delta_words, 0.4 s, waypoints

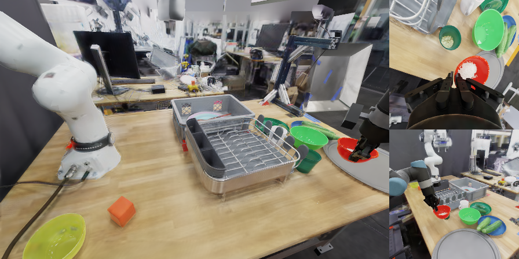R 529 350 383, 19 96 19, 67 -27 69, 6. Camera 500, 1 55 83, 100 -1 0

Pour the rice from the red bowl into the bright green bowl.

R left 12 up 1 away 53 tipnear 5 cw 6 tipleft 9 close 6
